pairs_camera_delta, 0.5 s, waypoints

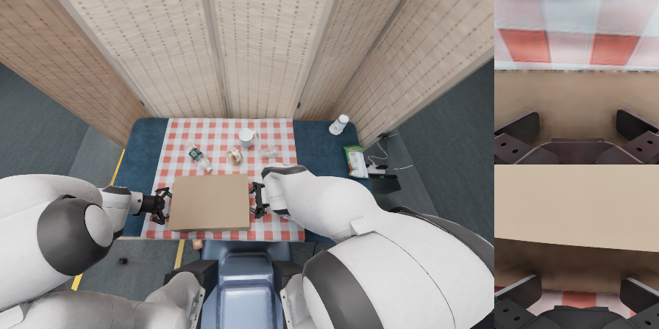R 9 180 828, -69 26 68, -6 -95 30, 85. L -350 202 812, 68 25 68, -7 -91 40, 85. Camera 873, -1 -40 -91

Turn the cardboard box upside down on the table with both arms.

R: position x=+13 y=-1 z=-5 rotation rx=-0.1 ry=+0.0 rz=+0.0 grip=+1 | L: position x=-13 y=-3 z=-7 rotation rx=+0.0 ry=+0.0 rz=-0.1 grip=+1
